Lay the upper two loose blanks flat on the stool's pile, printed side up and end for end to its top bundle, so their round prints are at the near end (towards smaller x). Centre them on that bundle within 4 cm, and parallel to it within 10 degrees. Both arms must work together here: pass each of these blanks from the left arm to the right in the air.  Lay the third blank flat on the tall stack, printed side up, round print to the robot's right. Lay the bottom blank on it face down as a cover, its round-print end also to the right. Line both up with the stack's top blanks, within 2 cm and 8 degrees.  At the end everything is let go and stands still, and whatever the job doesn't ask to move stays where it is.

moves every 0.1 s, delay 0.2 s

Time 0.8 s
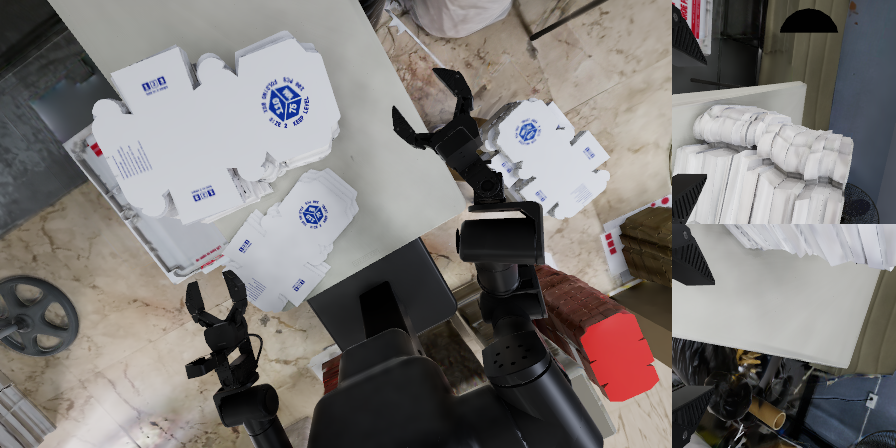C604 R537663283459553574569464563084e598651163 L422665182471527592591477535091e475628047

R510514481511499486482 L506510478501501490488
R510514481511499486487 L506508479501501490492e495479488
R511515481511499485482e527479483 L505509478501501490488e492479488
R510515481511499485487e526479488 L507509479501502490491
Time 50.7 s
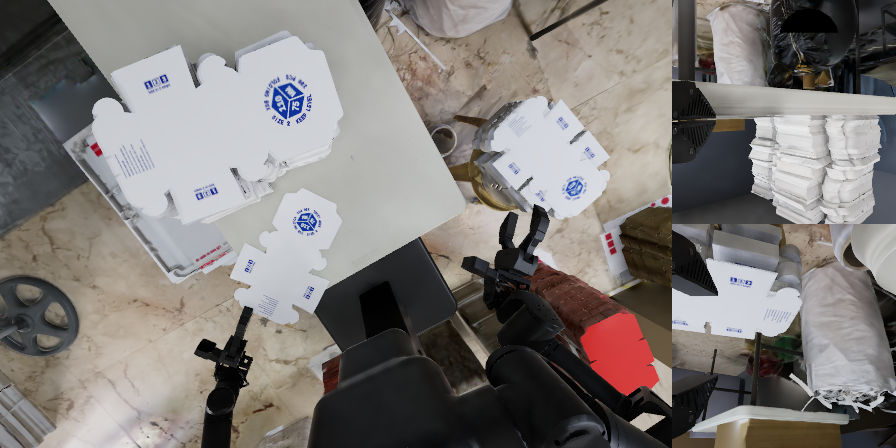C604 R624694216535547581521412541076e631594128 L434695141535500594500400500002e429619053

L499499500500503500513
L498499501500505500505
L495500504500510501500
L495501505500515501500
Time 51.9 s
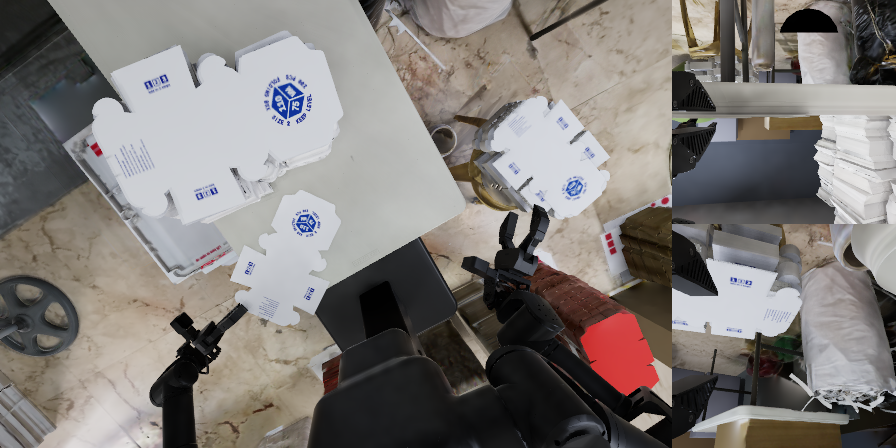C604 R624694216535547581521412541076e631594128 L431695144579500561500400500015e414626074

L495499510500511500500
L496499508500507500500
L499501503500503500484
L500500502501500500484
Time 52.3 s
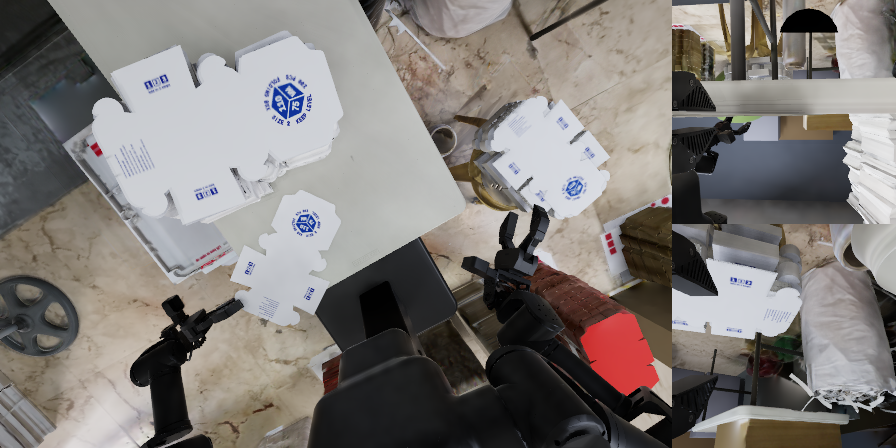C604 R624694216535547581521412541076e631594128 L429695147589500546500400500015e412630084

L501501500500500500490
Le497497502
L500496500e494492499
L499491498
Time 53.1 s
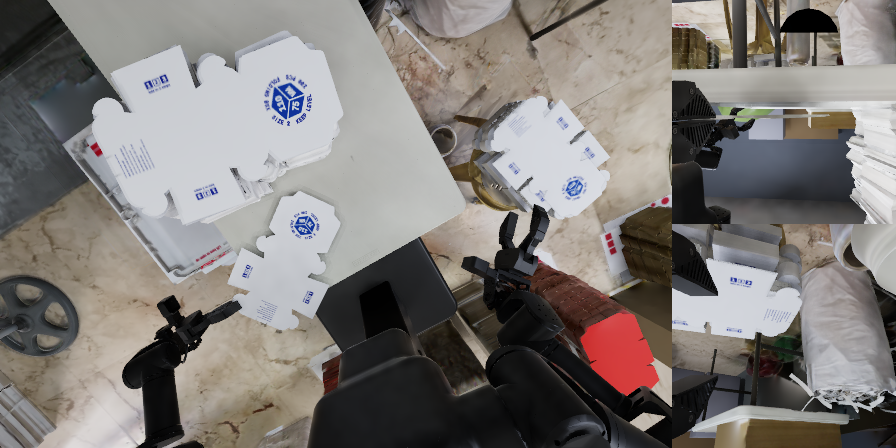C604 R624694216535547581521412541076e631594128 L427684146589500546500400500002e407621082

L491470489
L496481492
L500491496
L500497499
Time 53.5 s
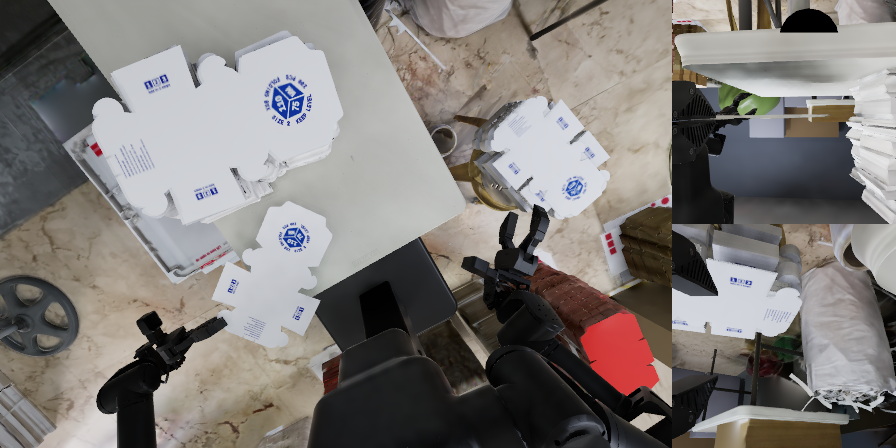C604 R624694216535547581521412541076e631594128 L424674143589500546500400500002e403611078

hold
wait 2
L500498500502499501499
L500497499503499502498
L499495497506499504498
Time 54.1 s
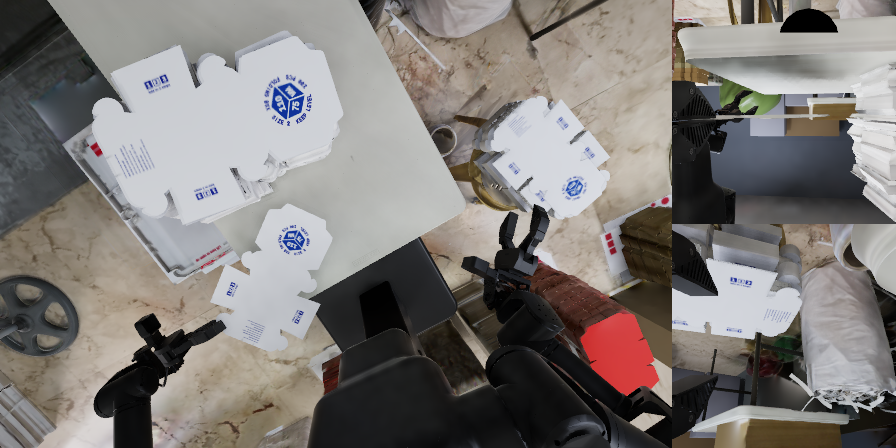C604 R624694216535547581521412541076e631594128 L424673143589500546501400498002e403608077

L499492497509498505498
L498489496511497507498
L498487494513497509498
L498487493515497510498
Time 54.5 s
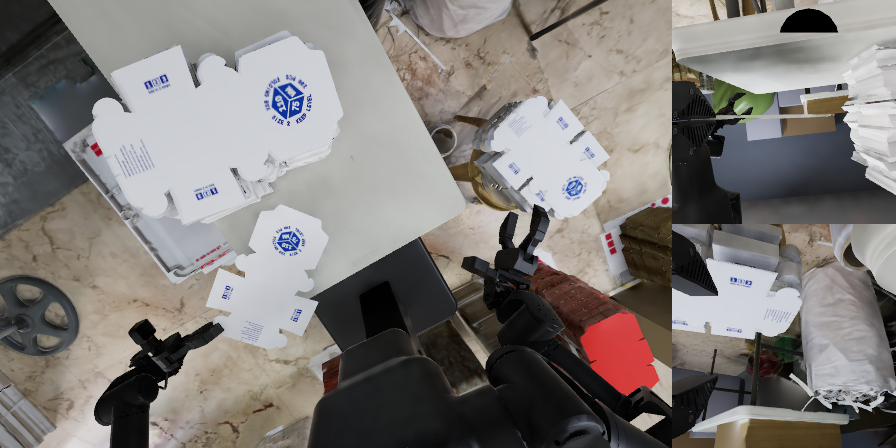C604 R624694216535547581521412541076e631594128 L422668142586501550511402482002e401600077

L500488492515497509498
L500488491514497509498
L499487492515497510498
L498486493515497510499
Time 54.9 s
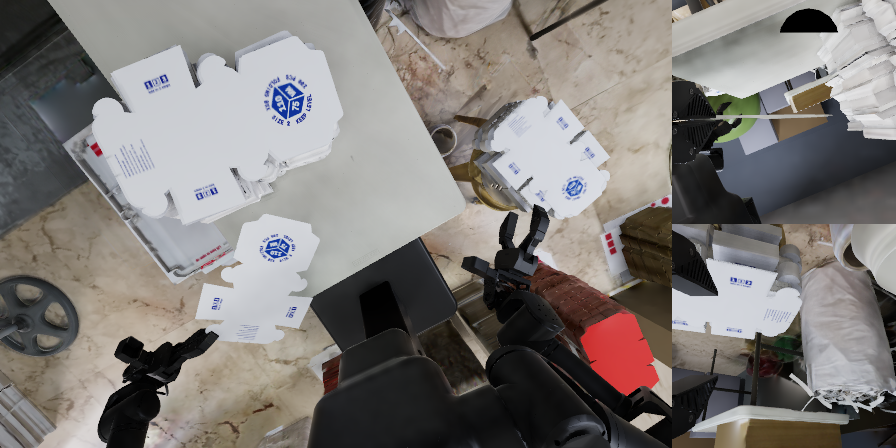C604 R624694216535547581521412541076e631594128 L421662141584501555527412461002e398590079

L498485494515496509499
L497483496515496510499
L497482498515496511499
L497479501514496512499
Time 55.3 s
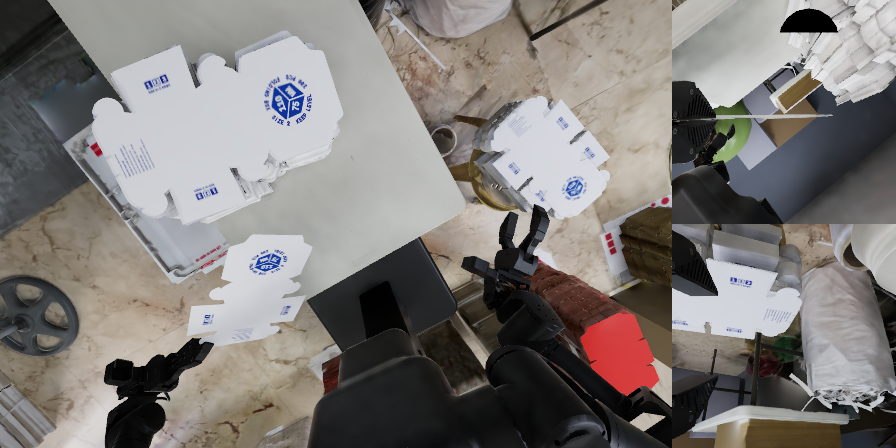C604 R624694216535547581521412541076e631594128 L420657139581500559540426446002e398585081

L497478502514495512499
L497476504514495512499
L497476505513495512499
L496475506513494513499
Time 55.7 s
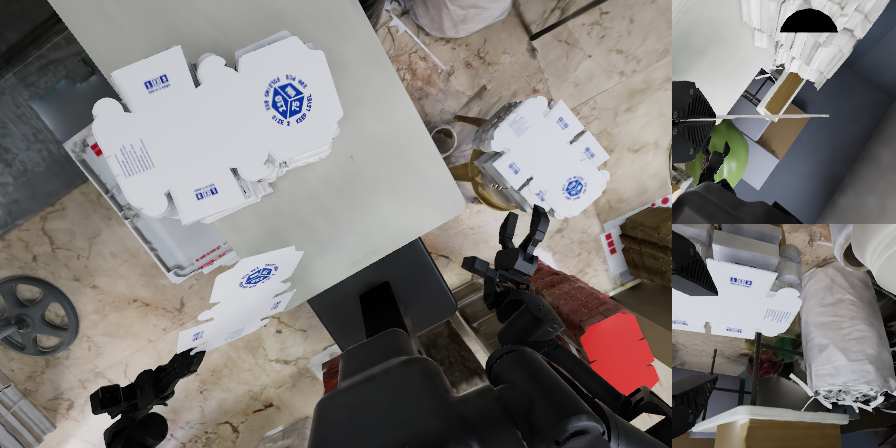C604 R624694216535547581521412541076e631594128 L418646140576501565557450434002e398578082

L496475505514494513499
L497475505514495513499
L496476506514494513499
L496476506514494513499
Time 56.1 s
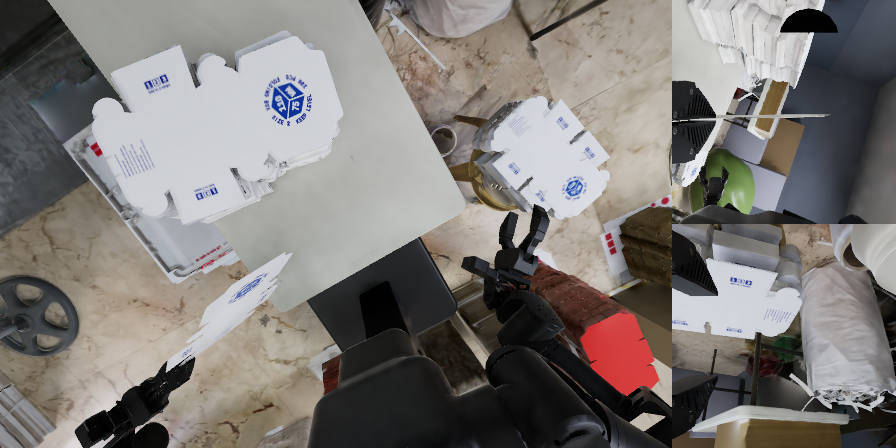C604 R624694216535547581521412541076e631594128 L417637142571502570568473431002e398573081

L496476506513495513499e506492489
L496476508513496513499e507493487
L495476509514495514499
L496478509513496515499
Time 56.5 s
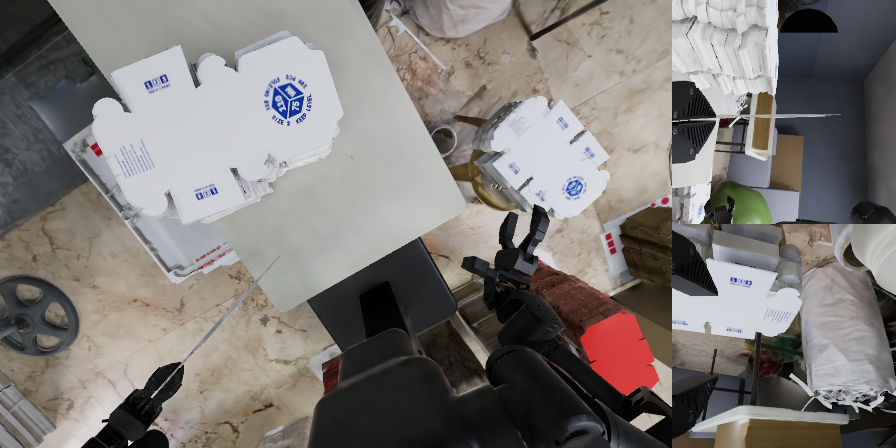C604 R624694216535547581521412541076e631594128 L416627145566500575575500434002e400570079

L497479509512497516499
L496480509512497516499
L493479510512496516499
L494479511512496516499
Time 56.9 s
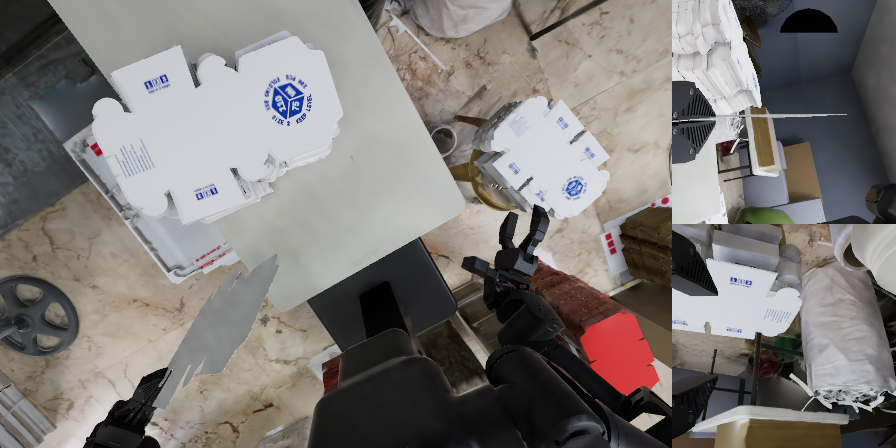C604 R624694216535547581521412541076e631594128 L415619149563501578575528440002e402569075

L494478510513496517499
L493478510513496517499
L493478512513496516499
L494481516513497516499
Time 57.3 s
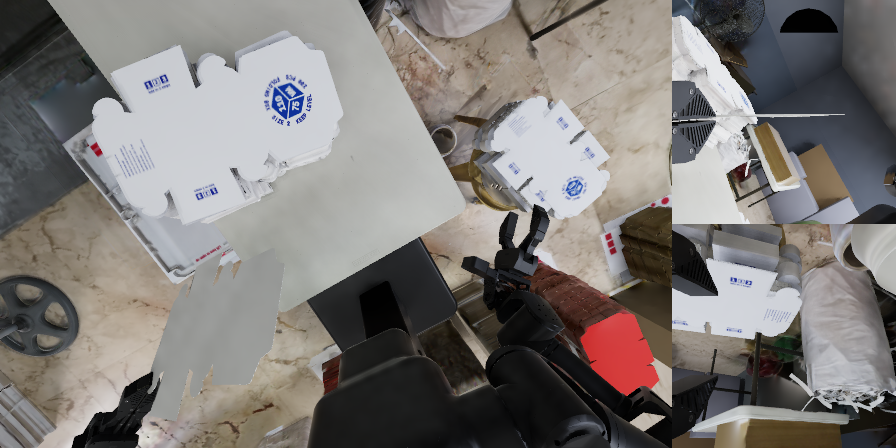C604 R624694216535547581521412541076e631594128 L415611154559501581567554450002e406570068

L495484519513497517499e507518485
L497487525513498516499e503523490
L498487528513499516499
L499491532513500516499
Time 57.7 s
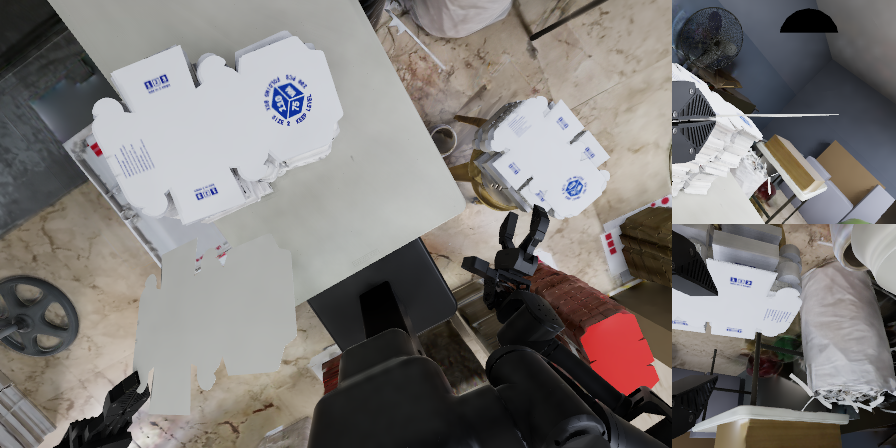C604 R624694216535547581521412541076e631594128 L414606161556501583553576463002e408575064

L498492534513500517499
L500494536512500516499
L499494536511500514499
L500496523507500509499
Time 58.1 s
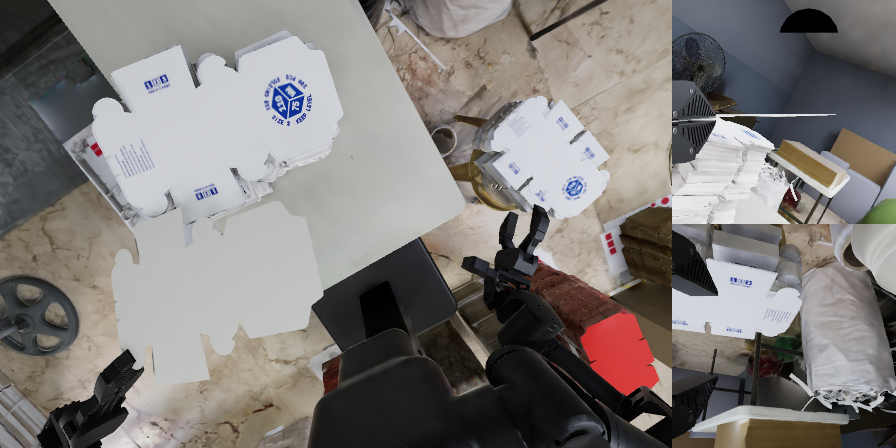C604 R624694216535547581521412541076e631594128 L414605175556501583533591477002e405583066

L500498523505500507499
L500502530505500508499
L502501531505501507499
L500503530504500506499
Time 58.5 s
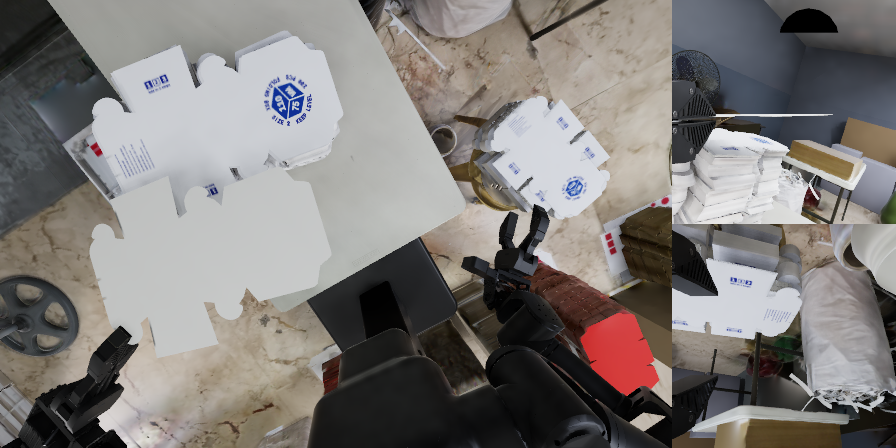C604 R624694216535547581521412541076e631594128 L414606186557502582520597484002e402586072

L499506533503500506499
L501506535503500506499
L500502522502500503499
L500503522502500503499
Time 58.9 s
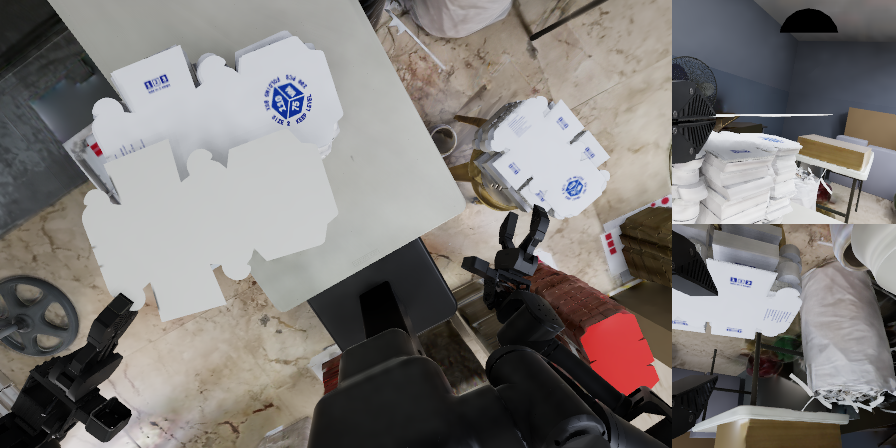C604 R624694216535547581521412541076e631594128 L414608200556503582511599489002e398589081

L499507530502500505499
L502507536503500505499
L500503523502500503499
L499506522502500503499
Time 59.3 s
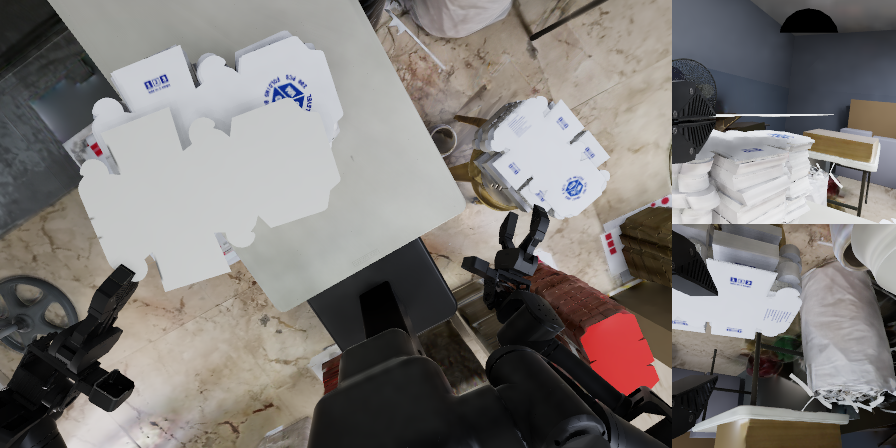C604 R624694216535547581521412541076e631594128 L415611212557504582505600492002e395592090

L498510527502500505499
L501510527502500504499
L500506519
L499506515501500502499
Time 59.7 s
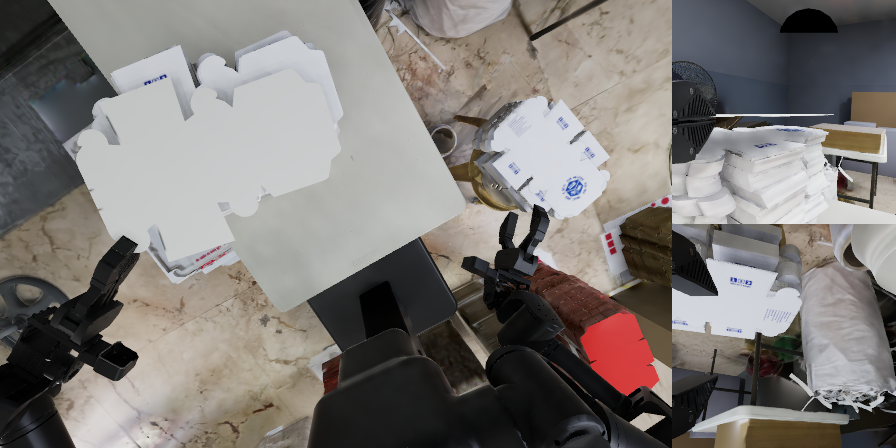C604 R624694216535547581521412541076e631594128 L415615221556506582499600494002e393594098

L499507513
L499505512501500502498
L499505510
L500504508e501507506
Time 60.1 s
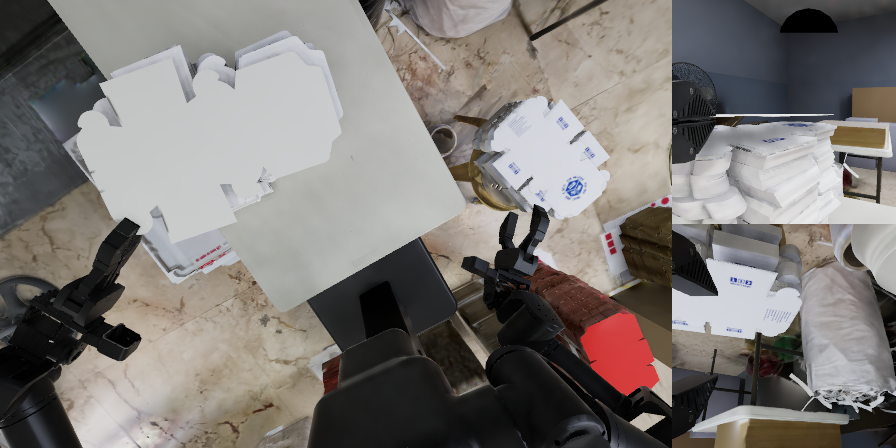C604 R624694216535547581521412541076e631594128 L415617226556506582496600495002e393596103

L500503506e501507504
L500504505500500501499
L500505505
L500505506
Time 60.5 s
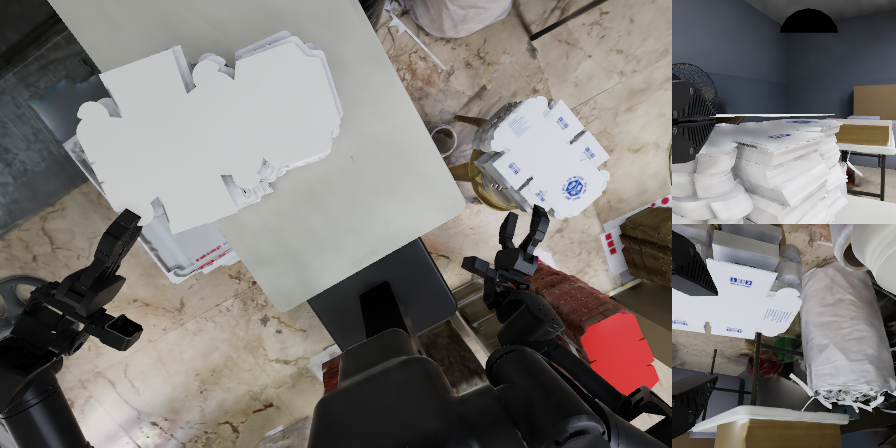C604 R624694216535547581521412541076e631594128 L415619229556507582495600495002e393597106

L499503504
L499502501
hold
hold
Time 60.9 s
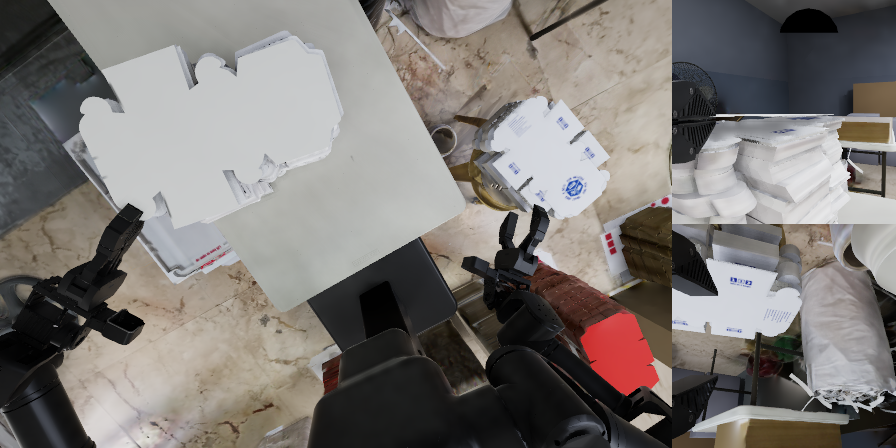C604 R624694216535547581521412541076e631594128 L415620230556507582494600495002e393598107

hold
L500500501494500505514
L500499501488500509508
L502493501487500510508
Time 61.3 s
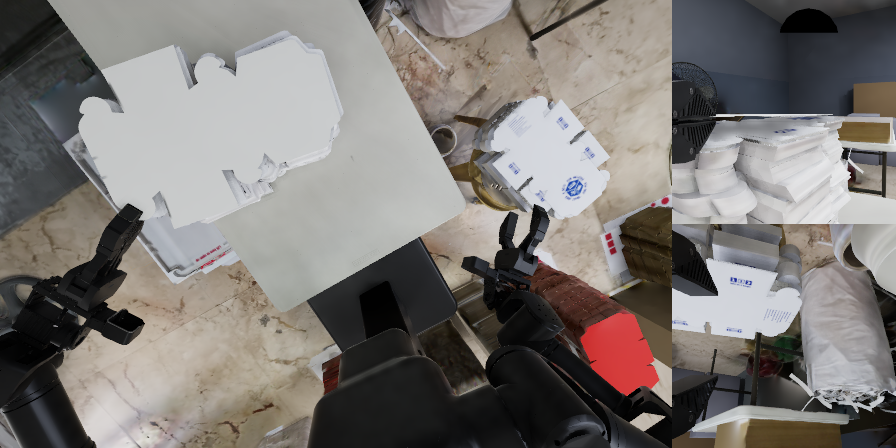C604 R624694216535547581521412541076e631594128 L415622230556513582491599491004e393597107

L502495501486500510500
L502497502486500510507
L503497503486500510506
L505497503486501510509
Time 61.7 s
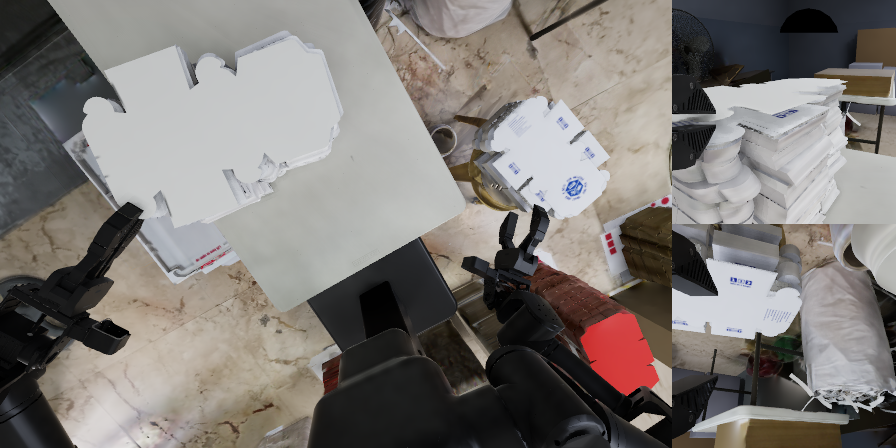C604 R624694216535547581521412541076e631594128 L415621231551541576475591467013e392592110

L505497503486501510506
L502497501493501506500
L500496498
L494500492
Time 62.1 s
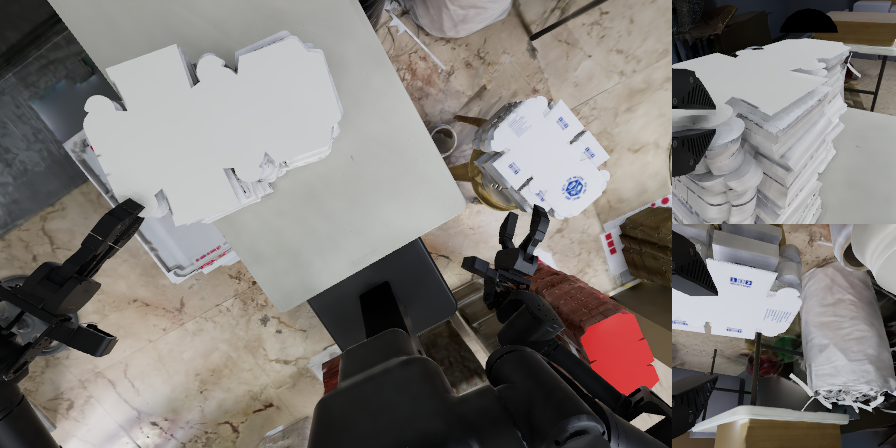C604 R624694216535547581521412541076e631594128 L416621231546557568466582454020e392589113

L490500488
L489497486
L490494485
L489485484
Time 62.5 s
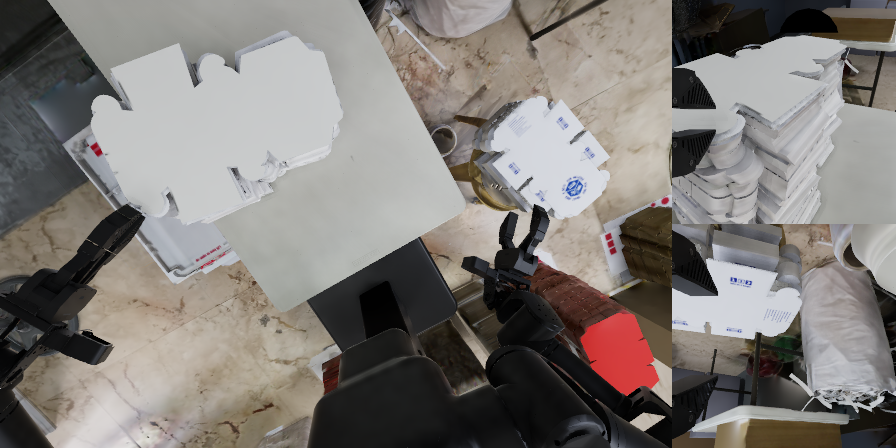C604 R624694216535547581521412541076e631594128 L413620226546557568465582455020e392588111

L487477484
L488467486502499499514
L489462487503499498514
L491457489504500498529e500499495
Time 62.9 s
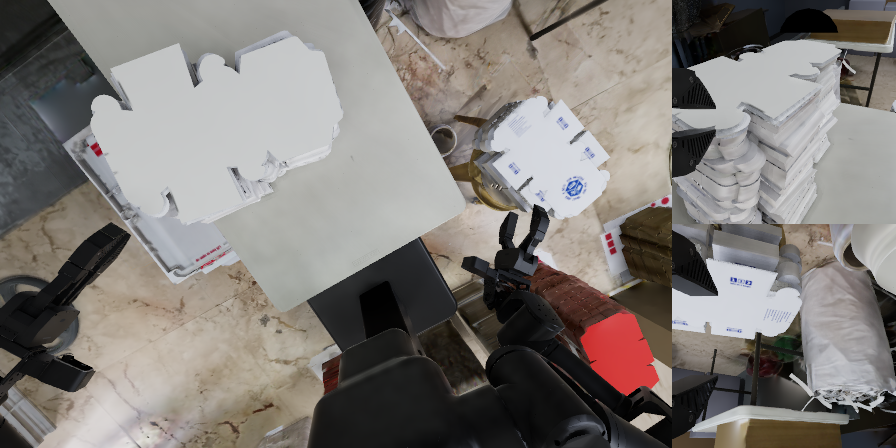C604 R624694216535547581521412541076e631594128 L409611220547556568467583455026e392587107

L491454490505500497523e500499497
L493454491506500497532
L493457491505500498522
L494467494504499498520
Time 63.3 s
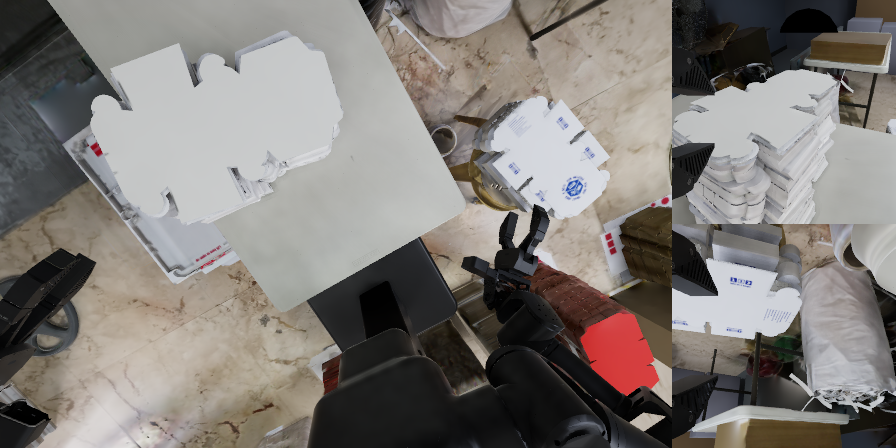C604 R624694216535547581521412541076e631594128 L406595216549551571469586459054e392585106

L495478496503499498512
L498490498501500499507
L499495499
hold
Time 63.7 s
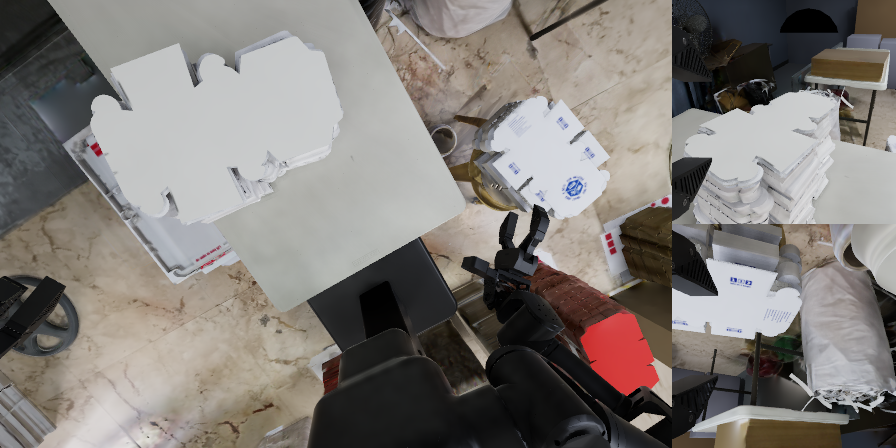C604 R624694216535547581521412541076e631594128 L404586214549547573472588462074e392584106

hold
hold
hold
hold
hold
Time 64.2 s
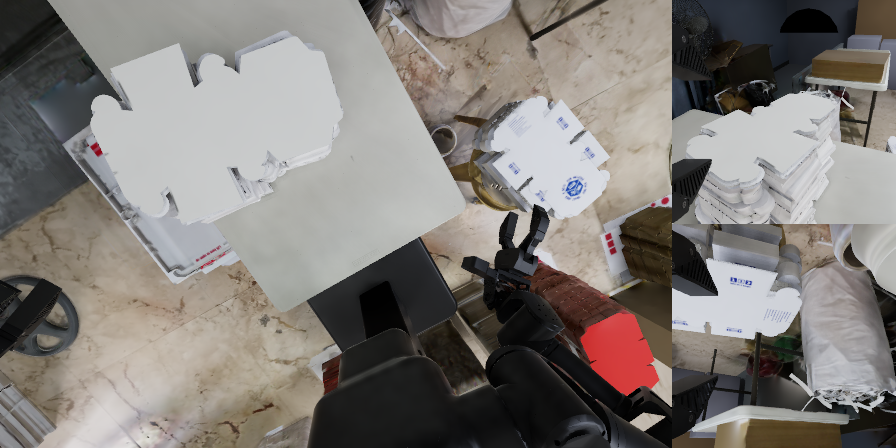C604 R624694216535547581521412541076e631594128 L404585214550547573472588463074e392583106

hold
hold
hold
hold
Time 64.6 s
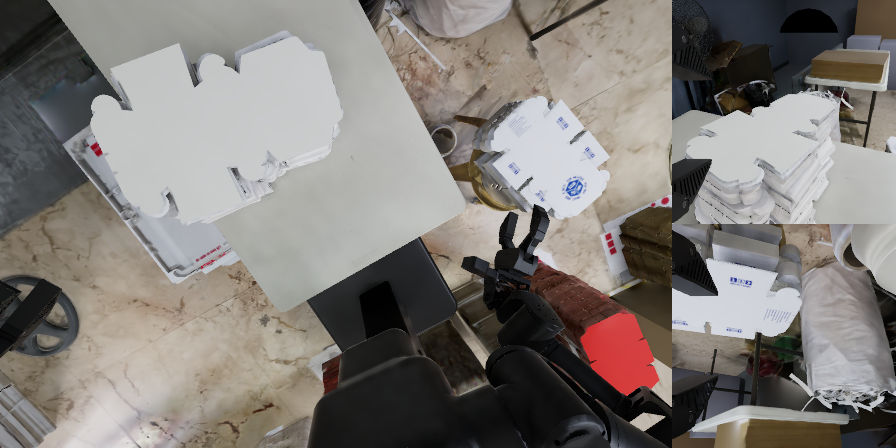C604 R624694216535547581521412541076e631594128 L404585214550547573472588463074e392583106

hold
hold
hold
hold
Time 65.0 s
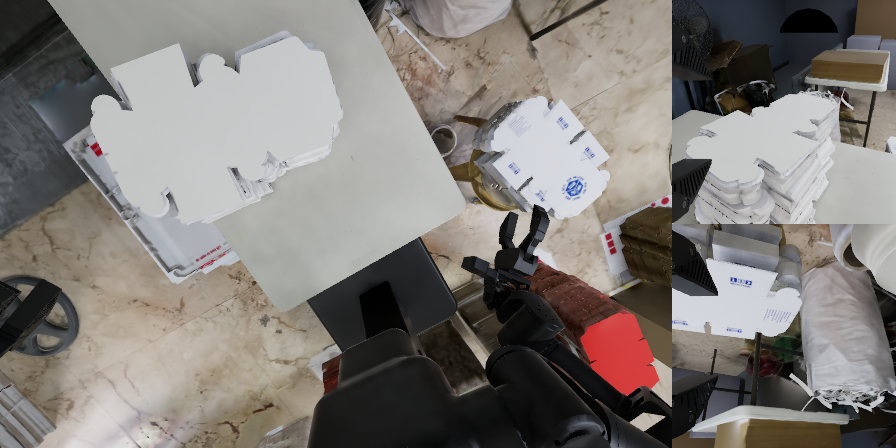C604 R624694216535547581521412541076e631594128 L404585214550547573472588463074e392583106

done
